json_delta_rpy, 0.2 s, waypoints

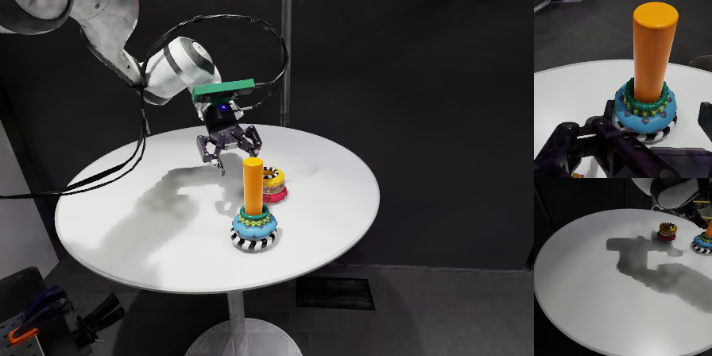R 597 33 141, -25 -80 -55, -95 32 -3, 78. Camera 186 -479 482, 61 63 -49, 72 -70 -1

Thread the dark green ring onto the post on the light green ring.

{"arm": {"position": {"x": 0.3, "y": 1.0, "z": 1.5}, "rotation": {"roll": -0.7, "pitch": 2.1, "yaw": -0.5}}}
